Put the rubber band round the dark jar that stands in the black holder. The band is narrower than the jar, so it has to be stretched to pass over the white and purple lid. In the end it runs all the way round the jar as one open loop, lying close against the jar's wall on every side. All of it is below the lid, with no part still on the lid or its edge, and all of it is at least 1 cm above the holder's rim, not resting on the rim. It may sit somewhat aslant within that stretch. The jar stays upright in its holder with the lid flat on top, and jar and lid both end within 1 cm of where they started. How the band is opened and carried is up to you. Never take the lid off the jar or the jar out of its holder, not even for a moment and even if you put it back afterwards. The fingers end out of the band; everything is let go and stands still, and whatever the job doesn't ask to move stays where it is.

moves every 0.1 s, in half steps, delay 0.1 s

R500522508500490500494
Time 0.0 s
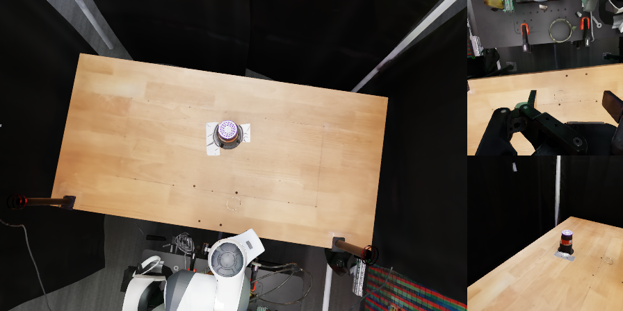C584 R498813208501600491404503526087e484735096

R499544518501480501494
R498570528501468501488
R500590535503460503493
R501580531501464501495
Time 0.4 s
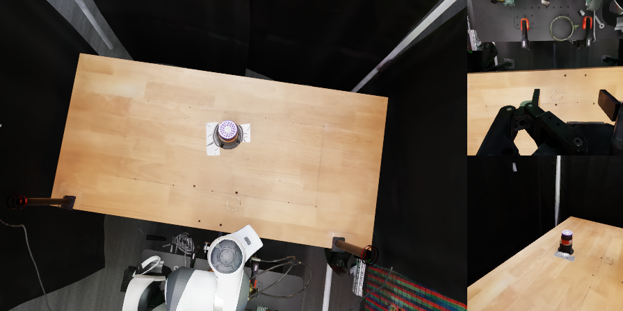C584 R497822212501600492401502513074e485733099

R505582532503462500492
R505584535504460501491
R505572532504464501495
R504578531503462500493
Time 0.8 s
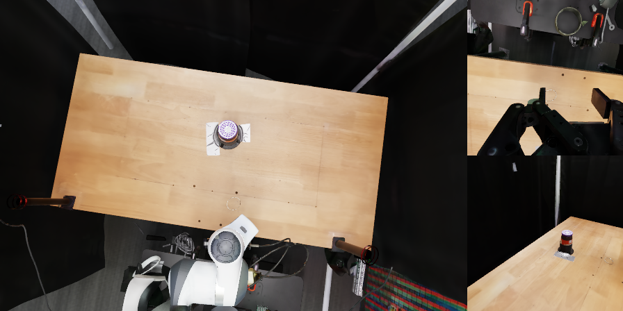C584 R497833216501600494400500496066e488729107

R504582534503460500492
R504574531503464500492
R505580532503462500491
R505584535504458501492
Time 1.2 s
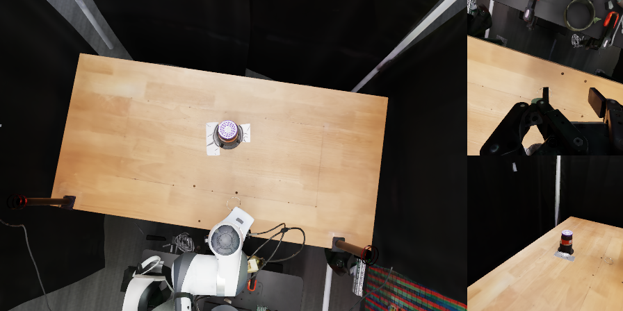C584 R496843220501600495402500481058e491726115

R505574532503464500492
R504580531501462501490
R503584535503460500492
R502574532503464500493
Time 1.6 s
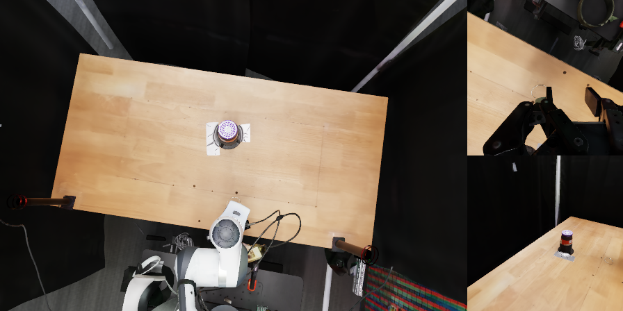C584 R496855225501600497408500462041e493723129

R504580534503462500492
R504584537503458500492
R505574535503464500492
R504580537501462501489
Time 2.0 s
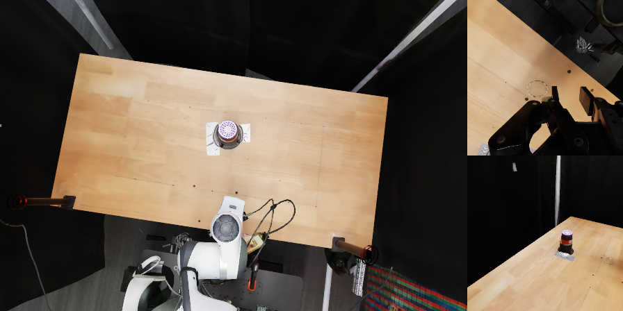C584 R496866228501600498416500446032e494722143

R504580542501462501490
R504572542503466500493
R503568544503474500500
R501560542501482501500
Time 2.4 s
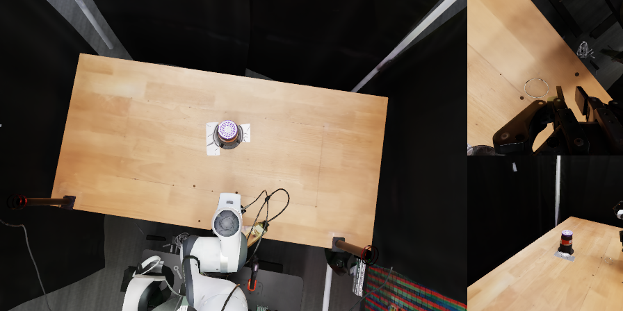C584 R496875231501600499424500435023e494723155

R501552540501488501500
R501544537501492501500
R502536532501492501500
R501526528501494501500
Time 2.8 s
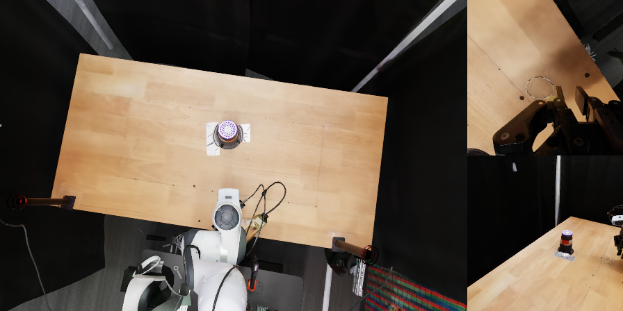C584 R497883235501600498427499431023e493726166

R501522525
R499518524
R498518523
R498518523
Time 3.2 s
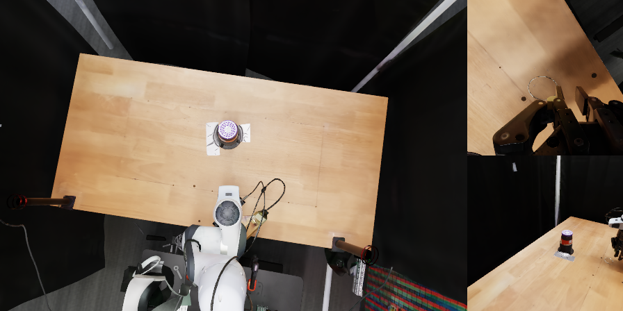C584 R497885236501600498428499431023e493728170

R498516523
R498512520
R496506516
R496504513
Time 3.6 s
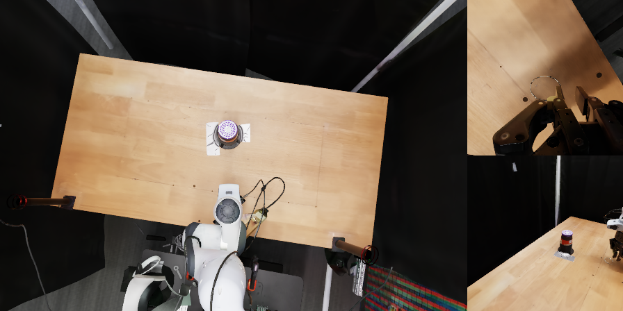C584 R497887238501600498428499431023e493729173

R496500513
R496500513
R496500510
R497500506
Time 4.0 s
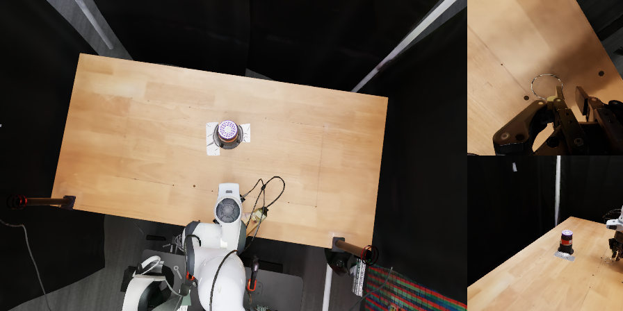C584 R497887239500600499428500430023e493729174

hold
hold
hold
hold
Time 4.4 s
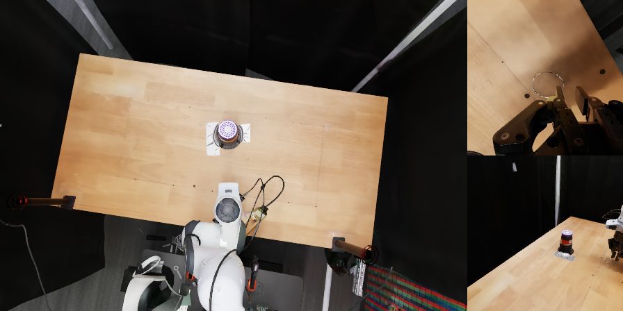C584 R496888239500600500429500430023e492730175

R501510501
R500520503
R500532506
R500540506
R502536507
R503534506
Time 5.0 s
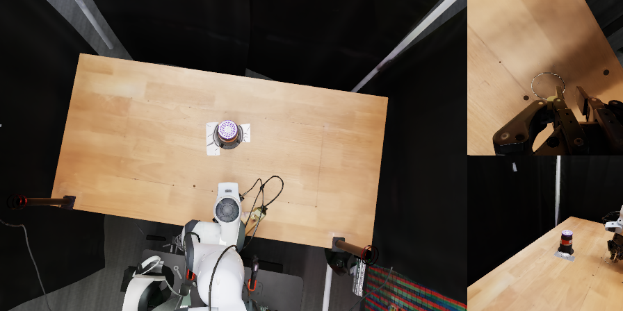C584 R496892240500600500429500430023e492732179

R504528507
R504518504
R504514504
R506510503
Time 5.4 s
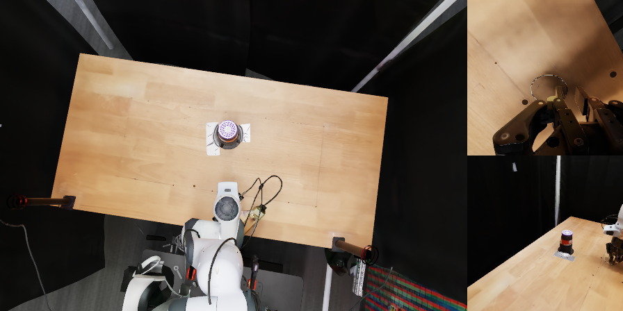C584 R496895240500600499429500430023e492734182

R506508503
R506508500
R506508500
R506508500
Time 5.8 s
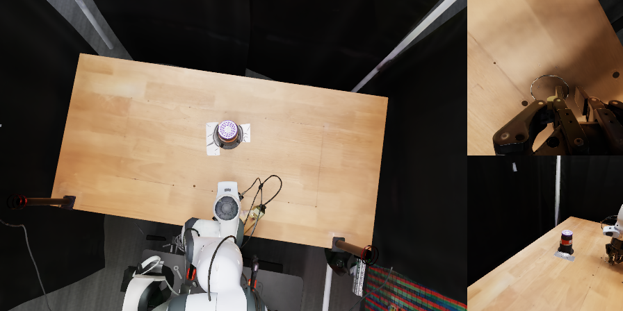C584 R496896240500600499429500430023e492735184

R506508500
R506510500
R506512500
R507512498
R507512498
R507512498
R507512498
R507512498
R507512498
R507512498
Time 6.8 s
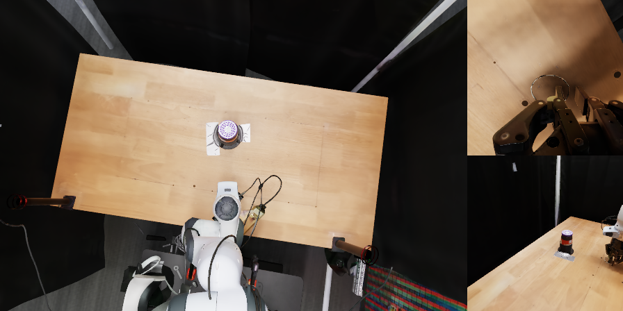C584 R496896241500600500429500430023e492735184

R507512498
R507512498
R507512498
R507512498
R507512498
R507512498
R507512498
R507512498
R507512498
R507512498
R507512498
R507512498500500500476
R507512498500500500476
R507508496500502500480
R507508496500502500490
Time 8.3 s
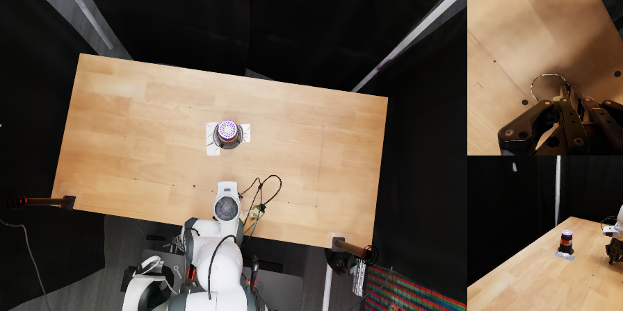C584 R496896241500600501429501430003e492735184

R507508493
R507508493
R507508493
R507508493
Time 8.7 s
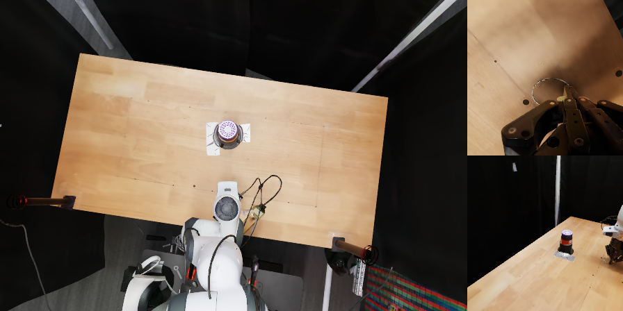C584 R496896241500600501429501430001e492734183

R507508493
R507508493
R507508493
R507508493
R507480493
R507454493496500499499
R504430496488496492499
R504408498481492485499
R499400504472490474499
R495404506466488469499
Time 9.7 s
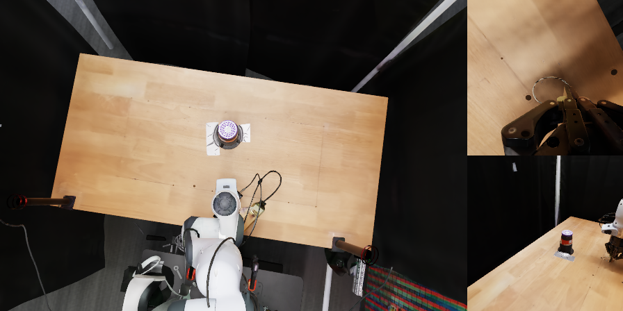C584 R495888242506599492432498426001e490732179

R499414507463488463499
R505424510463486460499
R513430512462486459499
R516434515462486456499
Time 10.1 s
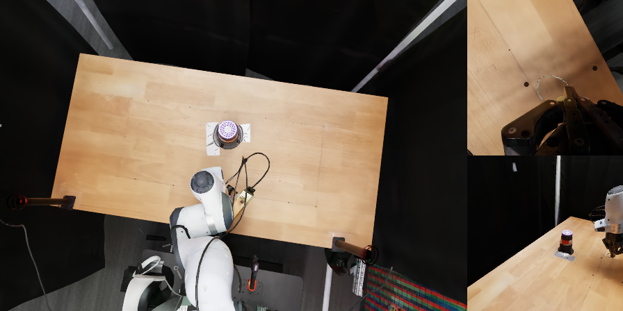C584 R492878243522594475439494421001e487731177

R518438519460486455499
R515442522462486453499
R515442525462484453499
R515442528463484452499
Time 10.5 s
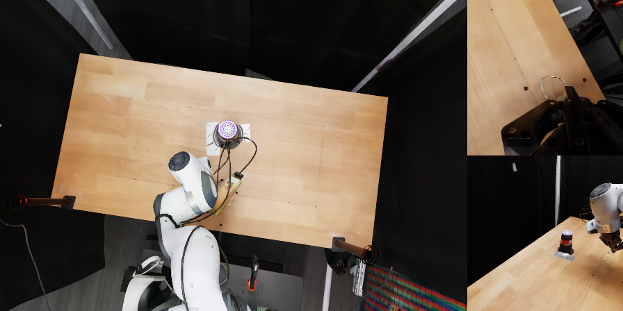C584 R492871244538584462444488418001e482734182

R515438531463484452499
R517436532463484452499
R515434533463482452499
R515432536463482452499
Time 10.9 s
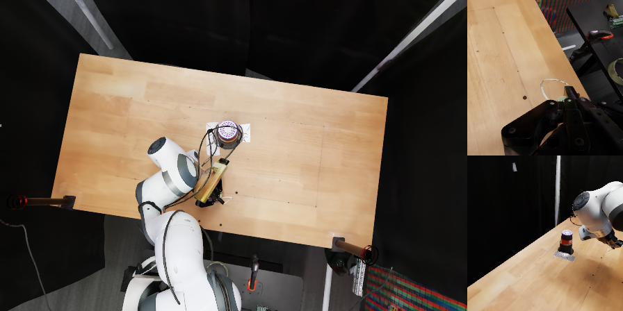C584 R491863246558565451450482416001e475742190

R514430538463480452499
R513428539463480452499
R511426538463482452499
R508424538464482453499
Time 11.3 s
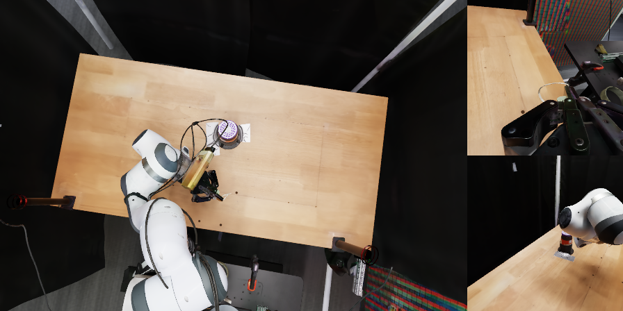C584 R490856248573543447454473415001e467751197

R507422539464482453499
R506420541464480453499
R503420541464480453499
R501418540464480453499
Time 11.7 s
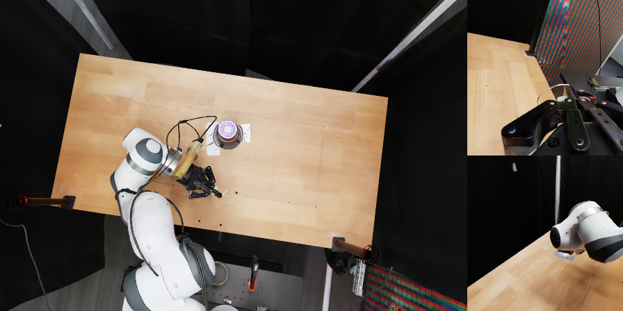C584 R490849251583522449457465417001e462760201

R498418540466482452499
R497416538467482453499
R496416540469482452499
R494414538469480452499
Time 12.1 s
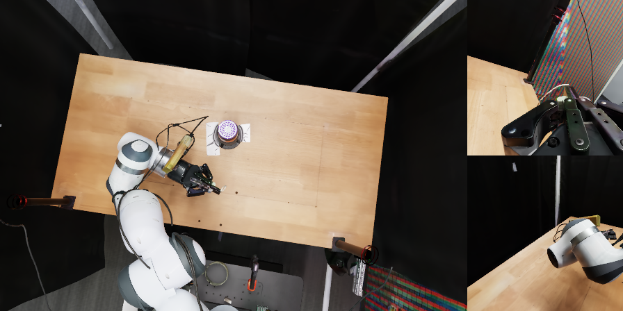C584 R490841255590494457459455421001e455769203

R493412537469480452499
R490410537469480452499
R488410536467480453499
R488408533467480453499
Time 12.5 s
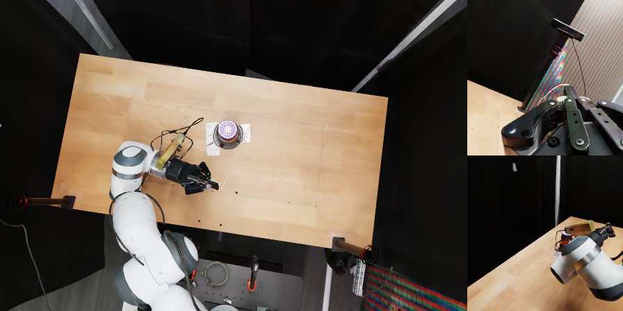C584 R489834259591473467458449425001e451773203

R490408529467478453499
R490406526469478452499
R488406524470476453499
R487406523469476454499
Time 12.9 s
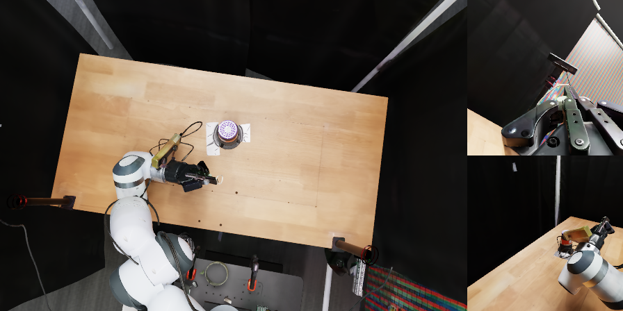C584 R487826263585450485454442433001e448775202

R488414519475480460499
R489420512481482468499
R492430506527458474499
R494436503570432481499
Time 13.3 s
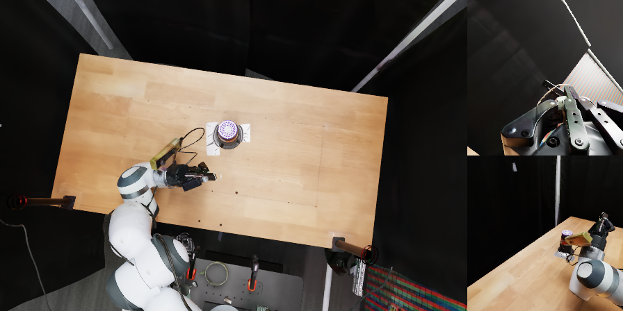C584 R486822265579439496454445430001e446775201

R496442502604410485499
R496448502618398488499
R499454501624394490499
R500458503624394493499
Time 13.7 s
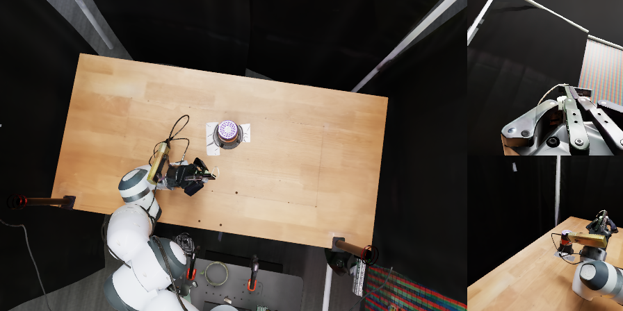C584 R485820265577436497491494401001e445774199

R503462503593418494499
R503464503595418495499
R504466501605410497499
R506468500619400496499
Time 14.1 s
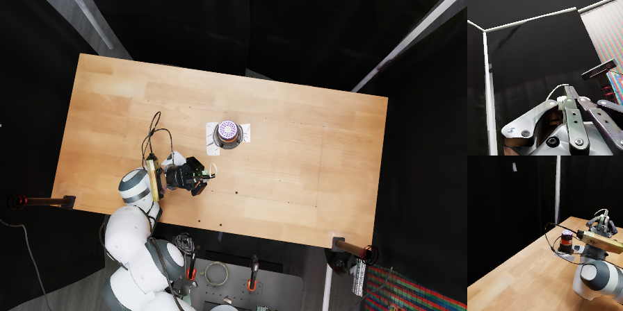C584 R485819265576436498526534410001e444774198

R504470498624394496499
R503472497627392496499
R503472497629390497499
R503474497595420498499
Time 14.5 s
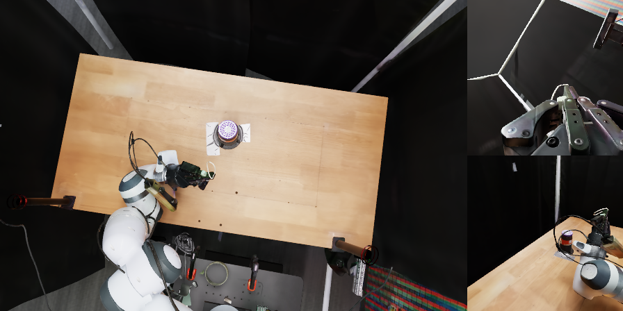C584 R485819265576436498560572465001e442774197

R503474497559448498499
R504474498534472499499
R504476498520484499499
R506476500514488500499
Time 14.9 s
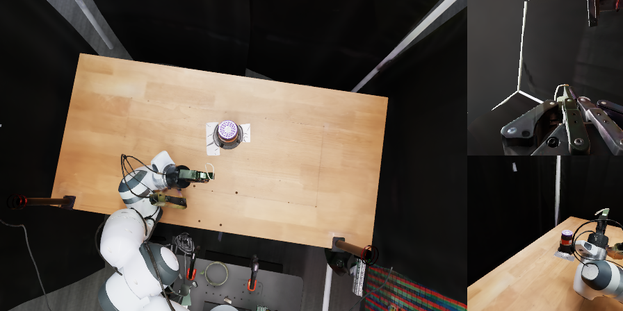C584 R485818265576435498564576493001e441774196

R504476501511490500499
R503478500507494501499
R503482500
R501488499
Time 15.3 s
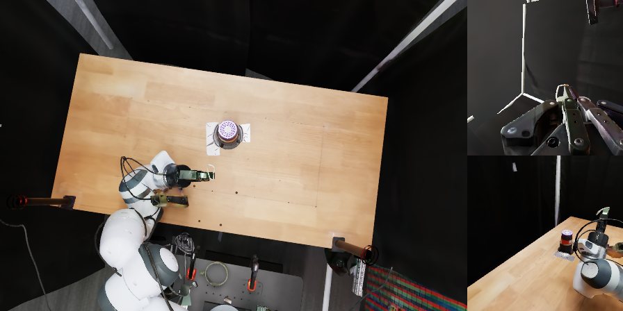C584 R485816265576435497565576498001e441772195

R501492499
hold
hold
hold
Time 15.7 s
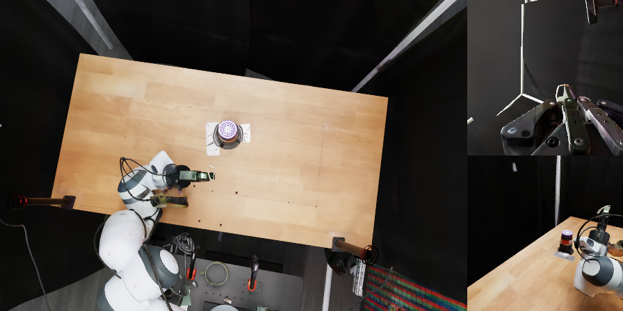C584 R486815265577436498564577498001e442771195

R500502503
R499502504
R497502503
R497502503
R497502503
R497502503
R497502503
R497502503
R499502504
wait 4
R497522503500500506499
R496536502500500511499
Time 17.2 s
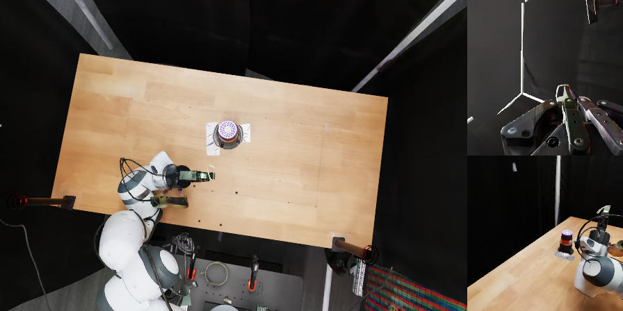C584 R485816265577437499563577498001e442771195

R493548502502500516499
R493548499503502517499
R497540494503504514499
R498536493505504513499
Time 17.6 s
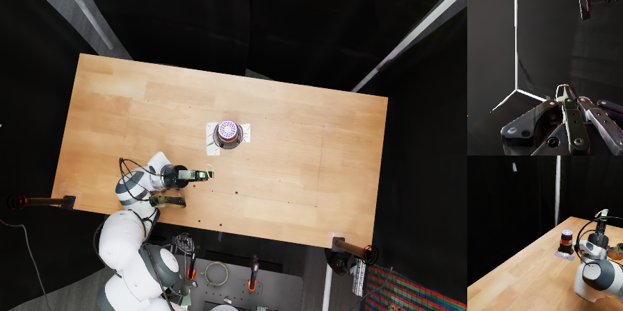C584 R484821266580441501559580498001e442772195

R500534492505504513499
R501534490505504513499
R501532490506506514499
R501532490507506512499
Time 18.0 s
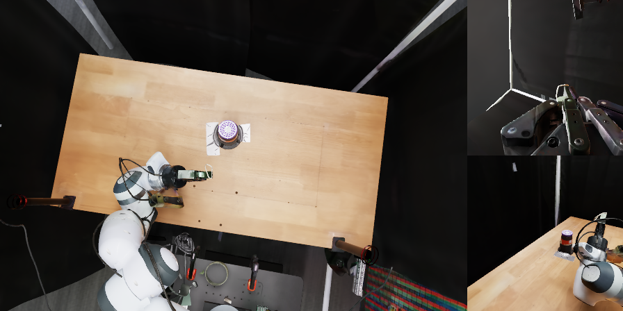C584 R484824266583444501556583497001e441773196

R501532490507506512499
R501528490505504510499
R501522490504504507514
R502518489506504505508
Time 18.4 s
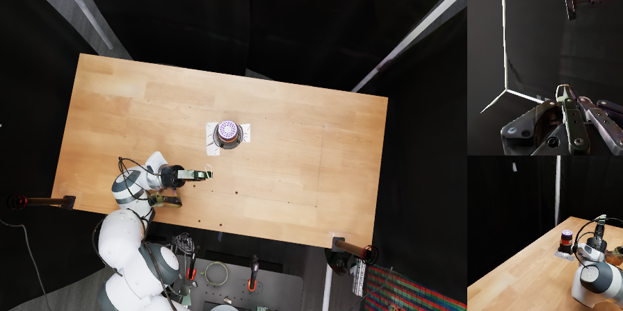C584 R483826266584446501554584497003e441773196

R504514490506504505506
R504514490506504505500
R504514490506504505500
R503510491504504504500
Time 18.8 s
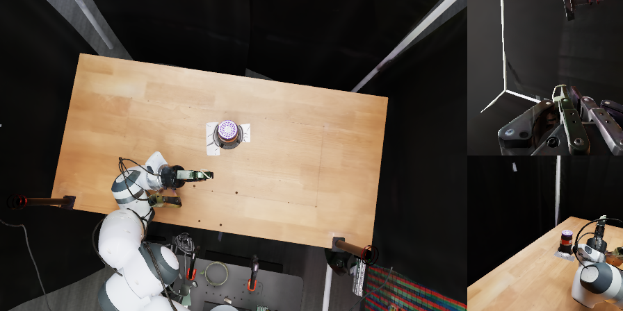C584 R484827265585448499552585498009e441774196

R501508496
R500504497
hold
hold
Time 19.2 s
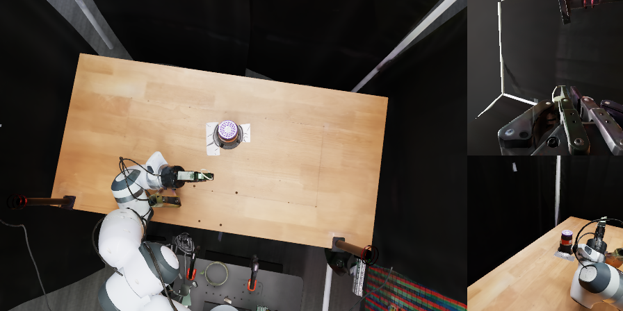C584 R484828265586449498551586499009e441774196

hold
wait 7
R500498500527484498500
R500498500555468497500
R500498500576454497500
